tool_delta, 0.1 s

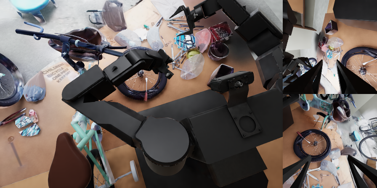R 179 602 573, -83 55 -12, -45 -52 72, 95. L 143 635 371, 73 62 28, -47 76 -45, 37. Camera 1075, 0 95 31, 100 0 0

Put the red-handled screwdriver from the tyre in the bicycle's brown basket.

R500500500500500500501 L512528509500505503501
